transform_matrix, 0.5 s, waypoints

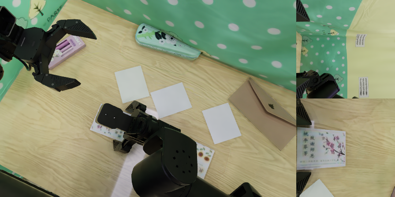R 255 42 6, -1 43 -90, 100 3 0, 96. L 340 119 267, 12 -98 17, -99 -12 -1, 108. Camera 184 -72 765, 23 9 -97, 38 -93 0
right matrix: -0.029 0.999 -0.014 0.255 0.901 0.032 0.432 0.042 0.432 0.000 -0.902 0.006; gripper: 0.096
left matrix: -0.026 -0.993 0.116 0.340 0.171 -0.119 -0.978 0.119 0.985 -0.006 0.173 0.267; gripper: 0.108

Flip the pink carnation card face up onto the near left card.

right matrix: 0.053 0.998 0.023 0.266 0.900 -0.058 0.431 0.041 0.432 -0.002 -0.902 0.027; gripper: 0.102
